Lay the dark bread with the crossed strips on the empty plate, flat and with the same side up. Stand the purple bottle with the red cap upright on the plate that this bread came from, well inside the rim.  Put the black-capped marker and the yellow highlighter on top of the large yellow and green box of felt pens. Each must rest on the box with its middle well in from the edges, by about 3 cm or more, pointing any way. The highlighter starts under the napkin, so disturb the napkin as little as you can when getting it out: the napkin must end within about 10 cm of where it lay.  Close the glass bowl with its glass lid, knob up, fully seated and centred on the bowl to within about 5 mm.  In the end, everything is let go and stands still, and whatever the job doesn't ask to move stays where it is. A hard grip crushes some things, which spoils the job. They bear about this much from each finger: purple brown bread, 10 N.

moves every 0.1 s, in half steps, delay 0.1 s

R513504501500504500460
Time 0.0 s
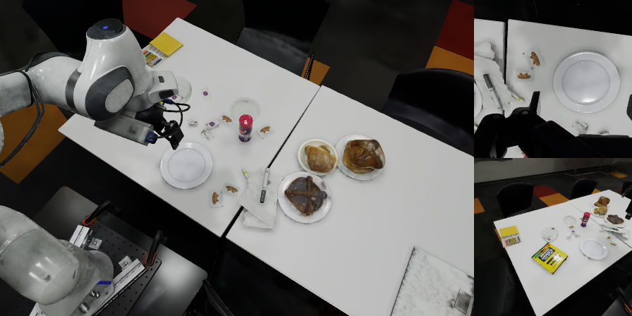C564 R446696352511599489412515546088e379593262

R525510502502510501460
R559522506502522501460
R588532508504534502460
R630546513504550502460
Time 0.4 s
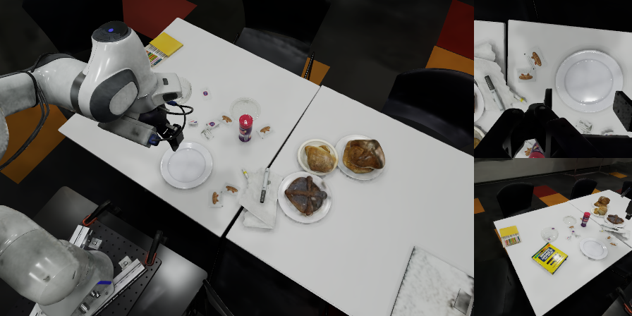C564 R449698352511599489415514550061e381593265

R658558519503560503460
R678568523503566503460
R687574527505570504462
R689576532505572504471
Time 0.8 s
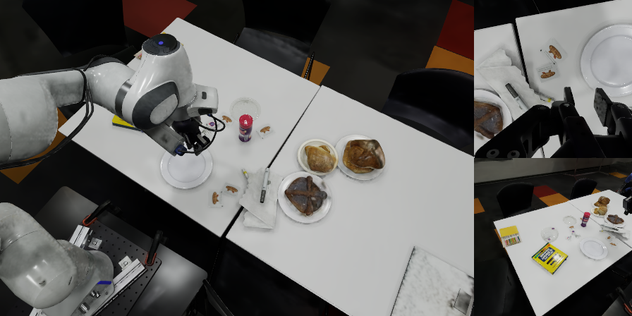C564 R470705352507599490432512572024e391592277

R688576534505572502481
R689574537505572502490
R689574537506572501500
R689574537506572501500
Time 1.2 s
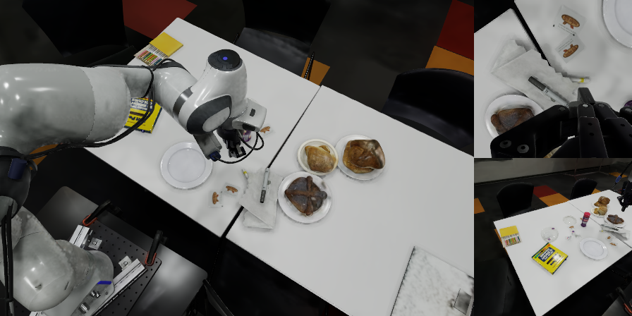C564 R496716354503600491461509592000e409596293

R692574536507572499500
R694574536507572499500
R694574535507572499500
R694574535507570499500
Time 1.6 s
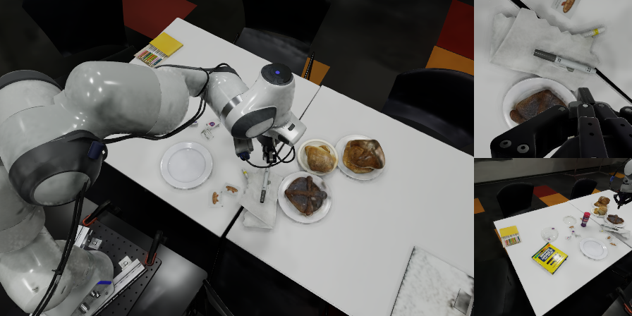C564 R525727357502600495500505600000e429610307

R693574532505570498500
R683578532505568498500
R674582532505564498500
R633596530503548499500
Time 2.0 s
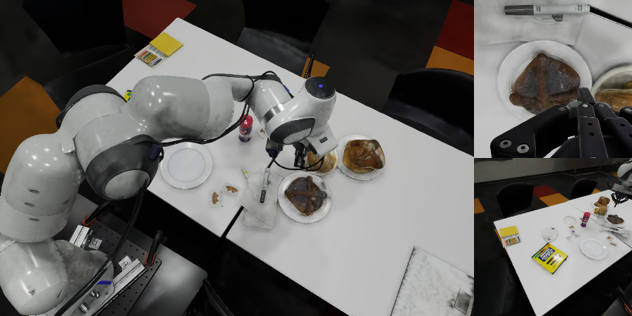C564 R548736358503600497530502596000e443626314

R598606525502534501500
R559592524502520501500
R535570520502512501500
R521534518502506501500
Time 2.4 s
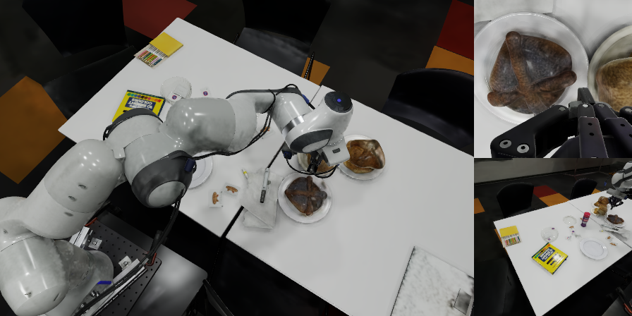C564 R560752360503600497545502590000e453645317

R516506514
R513492510504504502500
R508488506504504502500
R505492504503506503500
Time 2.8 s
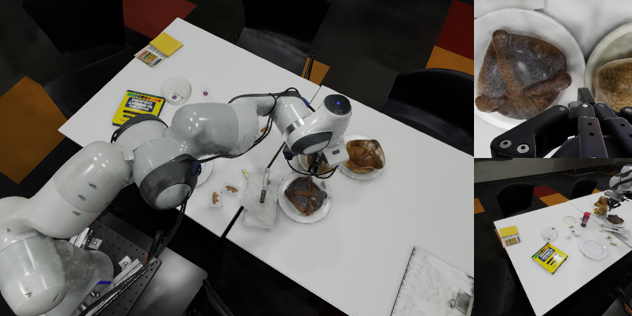C564 R562755361504600497545501589000e455650318

R504496502
hold
hold
R500504500
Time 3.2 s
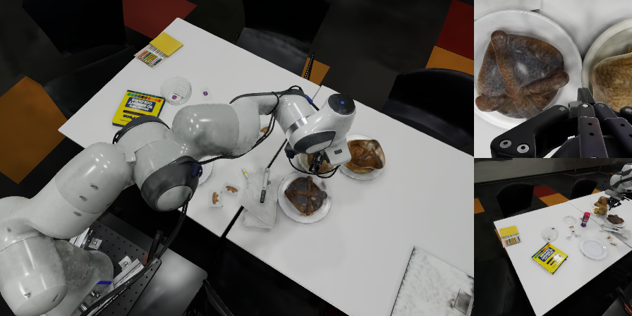C564 R563754362503600498547501588000e455651317

hold
hold
hold
hold
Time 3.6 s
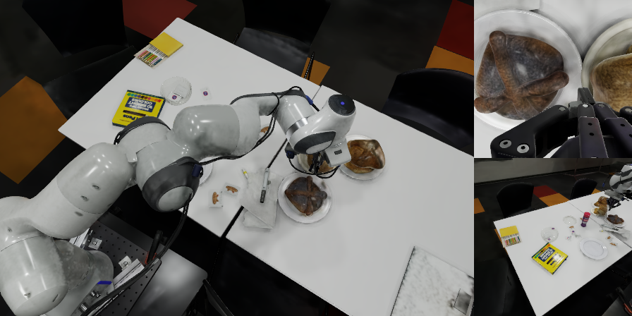C564 R563755362503600498547501588000e455652318

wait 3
R498510499
R501522498
R504550495
R509574495
R514582493
R517580490
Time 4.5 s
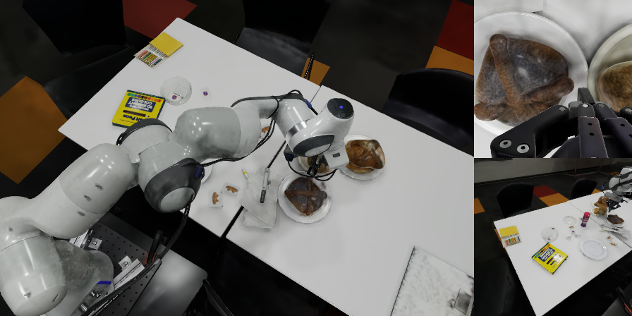C564 R562760361501600497547503588000e456655318

R518562488
R514542489504498495500
R511528494504498495500
R509520500504496495500
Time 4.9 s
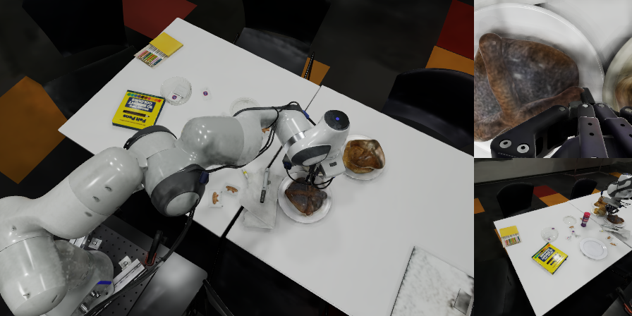C564 R562769358501600496548503588000e457660318

R508516501503496497500
R506514501503496497500
R503512497
R501510492503496497500
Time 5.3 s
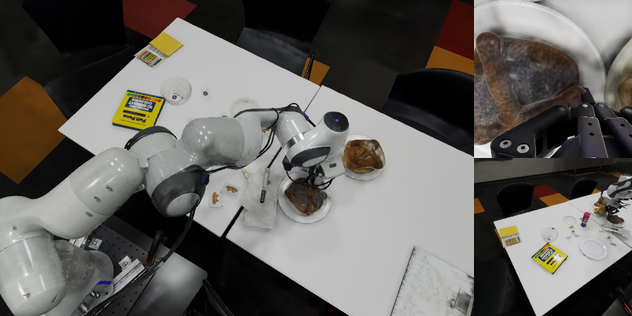C564 R563770358501600496548503588000e457661318

R497510486503496497514
R495510481503496497512
R491508476503496499520
R487508475503496499512
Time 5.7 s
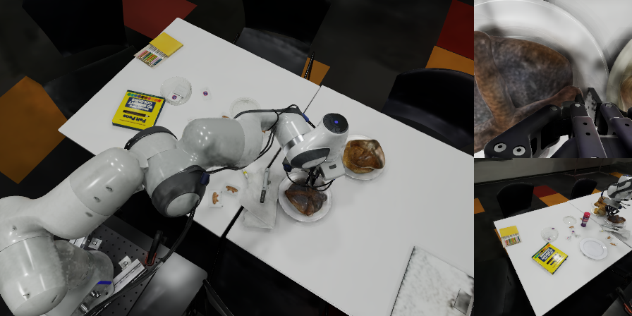C564 R563771357503600496549502587012e458661317

R485508478503494499522
R485508485503494499514
R486508487502494501512
R486508492502494501505
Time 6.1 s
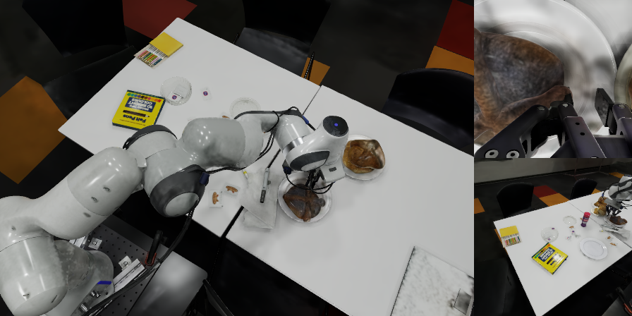C564 R563771355503600496549502587033e457659317

R487508494503494499500
R487508494503494499500
R487508494504494502500
R485508495
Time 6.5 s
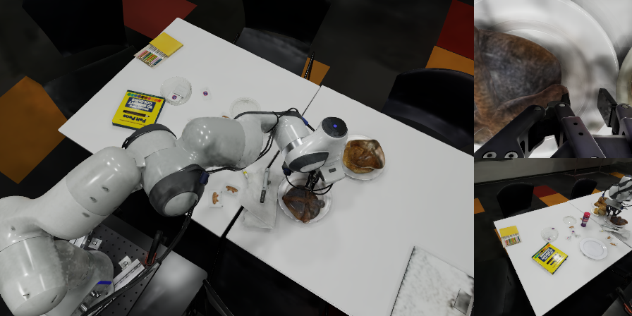C564 R563771355504600497548501588036e457658317

R486508496
R488506497
R492506499
R496506500
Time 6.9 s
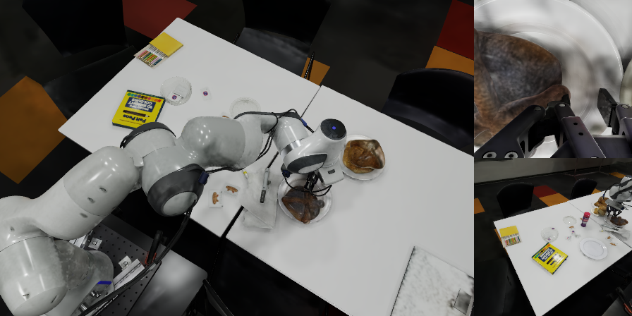C564 R562771354503600498546500589036e457656317

R497506501
R503486508
R505466513
R504468511
R502472505
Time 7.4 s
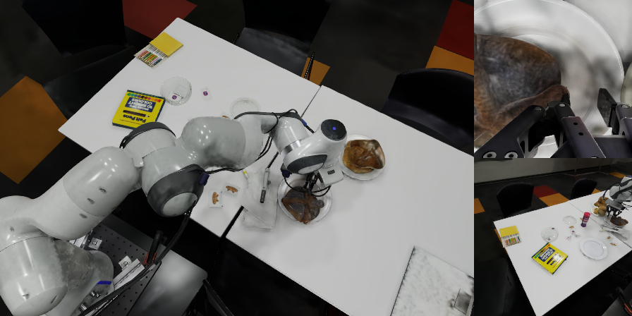C564 R561771355502600498546500589036e457656316

R504476495496500500472
R501480487496502500472
R501480483494502499476
R502478481494500499485
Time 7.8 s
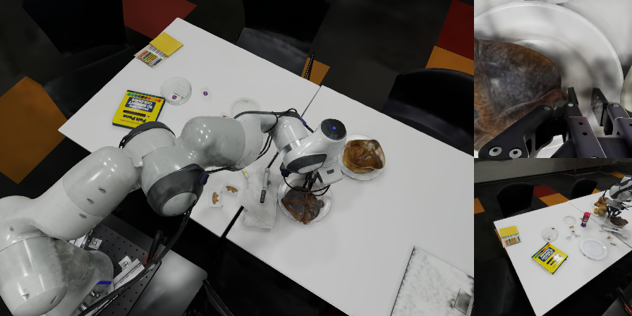C564 R560771355501600498546501589018e457655316

R506474485494500499494
R511472490495500498500
R513472490495500498500
R513472490495500498500
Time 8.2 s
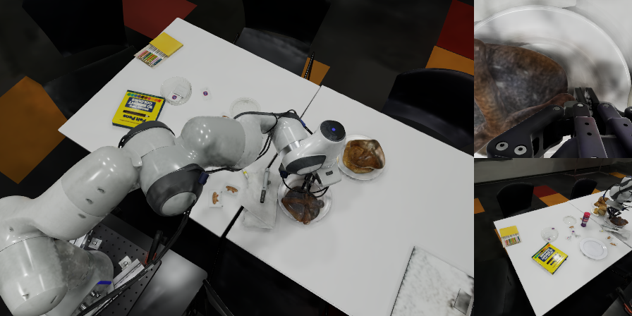C564 R559772354500600498547502589007e457654316

R513472490495500498500
R512474492495500498500
R511482496
R506492501
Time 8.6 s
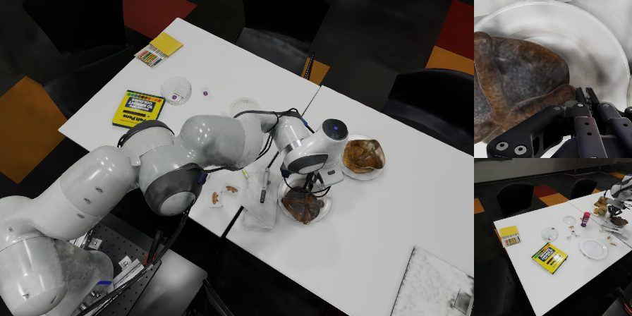C564 R560769353501600497547503588007e457653316

R504502502
R503506503
R504506502
R504506500
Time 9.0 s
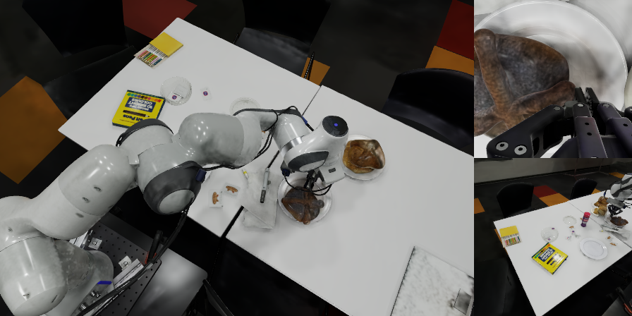C564 R560767353501600496546504589007e456653316

R504506500
R504506500
R504506502
R504506502
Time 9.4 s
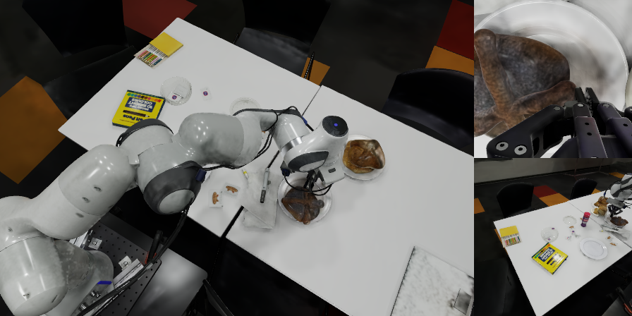C564 R560768352501600495546504589007e456653317

R504504502
R504502502
hold
hold
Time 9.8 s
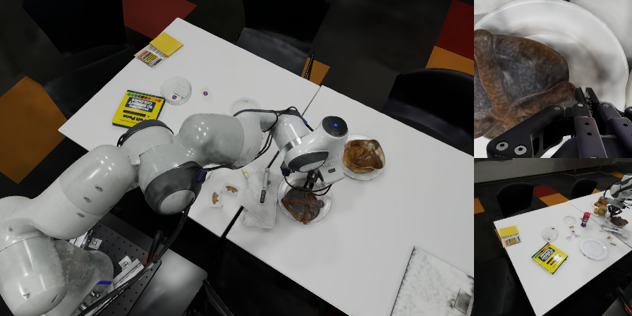C564 R560768353501600495547504588007e456654317

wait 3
R501508498
R503516497
R503522497
R505526498
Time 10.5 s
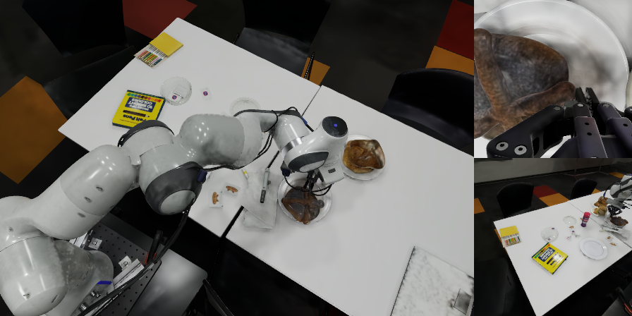C564 R560769353501600495547504588007e457654317

R504518500
R506510501
R506504501
R504500500
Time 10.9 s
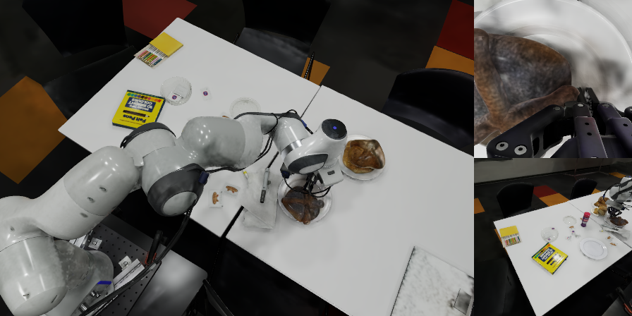C564 R560772352501600494547505588007e457656317

R501500494503500499512
R498502490503500499512
R495502487503500499520
R489504484503500499512
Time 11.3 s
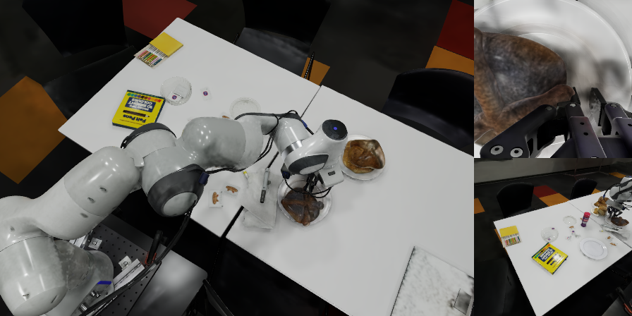C564 R561772351501600495547504588019e457656316

R486504483503500499522
R482506481503498499514
R480506485502498501523
R481504489502498501516
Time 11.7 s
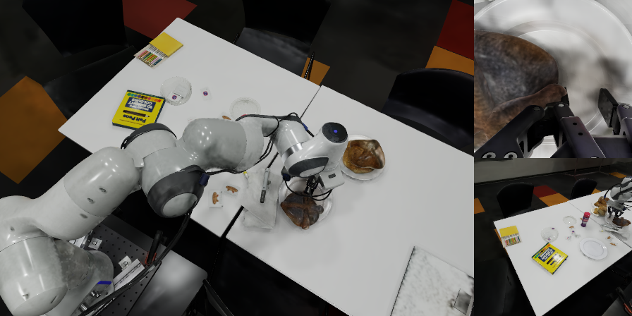C564 R561772350502600495548504588041e457656316

R481502494502496501508
R482500496
R484500497
R484500497
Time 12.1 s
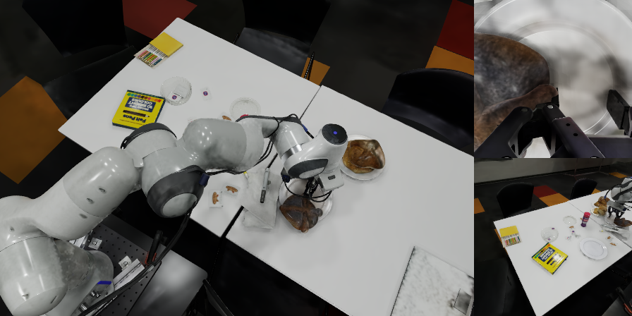C564 R561773349502600494548504588054e457655316

R481500498
R481500498
R483500499
R487500499
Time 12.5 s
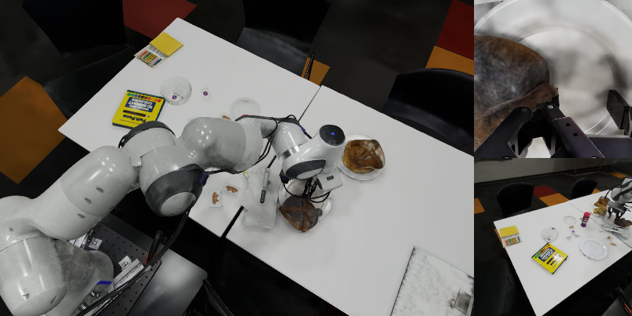C564 R560773349502600495546503589054e457654316

R494500499
hold
hold
R506500501
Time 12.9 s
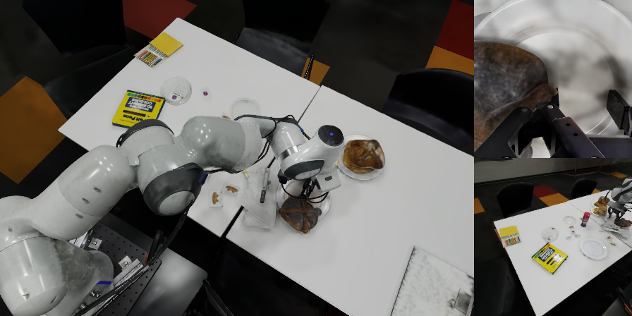C564 R558773348501600495546504589054e456652316

R506500501
R505500502
R505500502
R505500502
R505500502
R505500502
R504500500
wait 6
R500504500500500500494
R500504500500500500494
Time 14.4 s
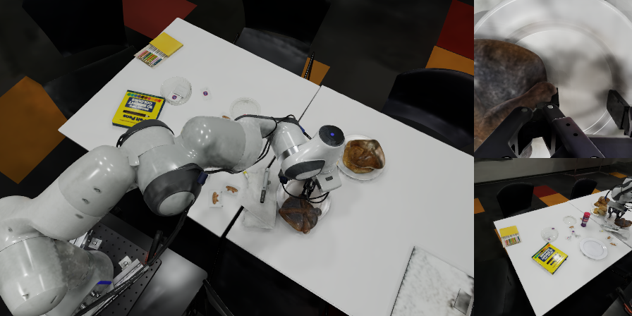C564 R559772348502600496546503588053e457652316

hold
hold
hold
hold
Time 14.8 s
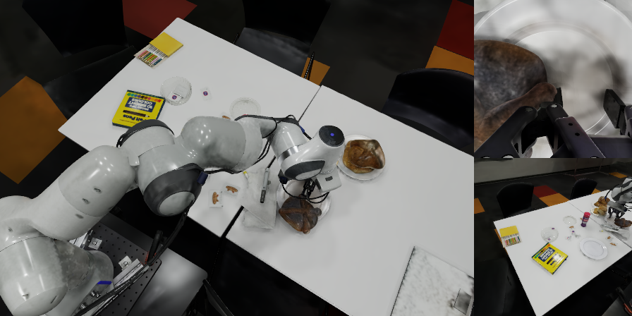C564 R559772348501600496547503588048e457652316

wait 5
R499500497
R499500497500500500510
R499500497500500500510
R499500497500500500507
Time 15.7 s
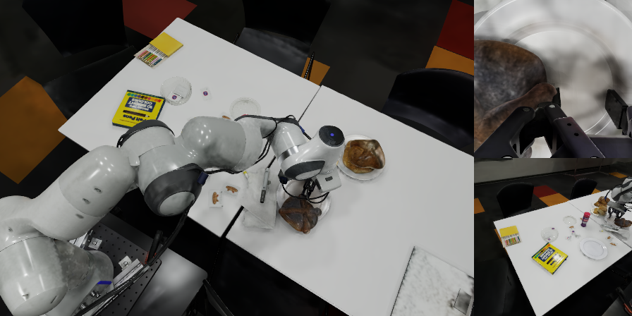C564 R559773348501600496547503588054e457653316

hold
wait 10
R498500499500500500494
R498500499500500500494
hold
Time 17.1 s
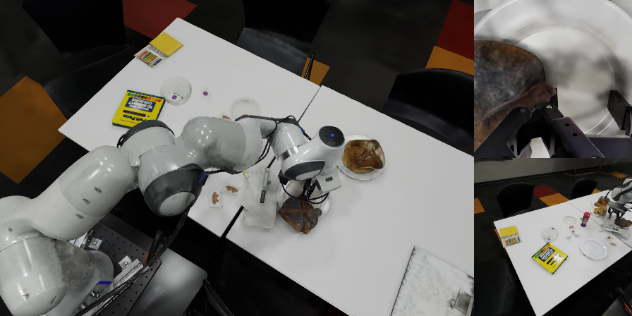C564 R559773348502600496546503588054e457653316

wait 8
R498500499
R498500499500500500508
R498500499500500500508
R498498499500500500505
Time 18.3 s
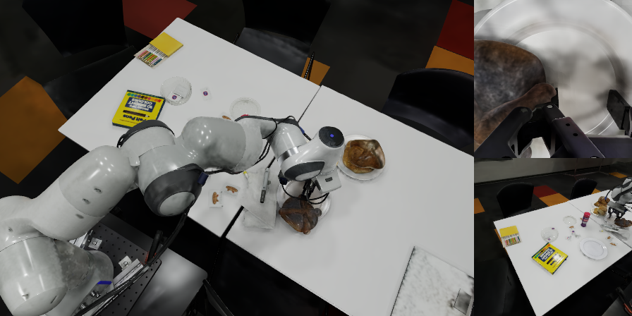C564 R559773348502600496547503588060e457653316

hold
hold
hold
hold
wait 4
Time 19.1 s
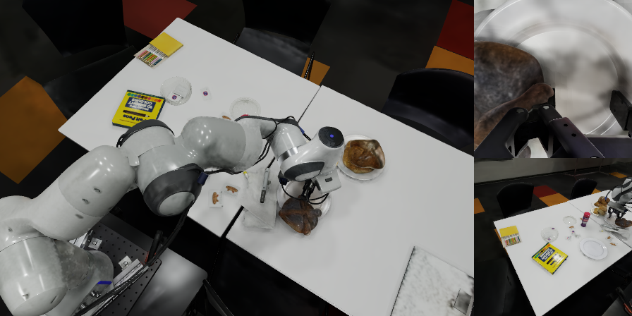C564 R559773348502600496547503588060e456652316

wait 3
R500488500500500500494
R498476499500500500494
R498446499500500500488
R496418498499500502492
R488406482507500499495
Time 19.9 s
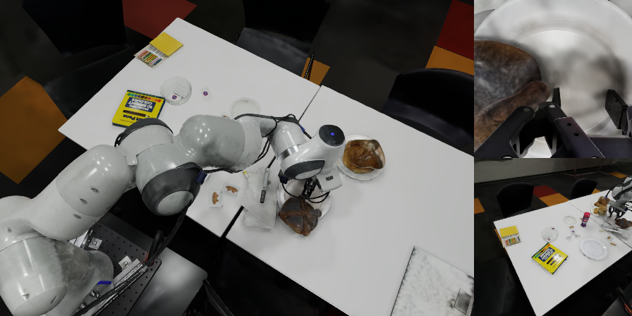C564 R559769348503600496547502588048e456649315

R478402464515500496500
R464428438526500490500
R452454420538500484500
R441476411545500482500
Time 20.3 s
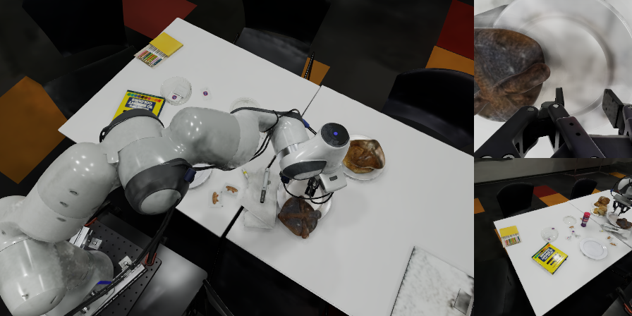C564 R559757345507600505546492588045e453638311

R433484408547498481500
R433482409548498480500
R438478412547498477500
R444474414546498474500
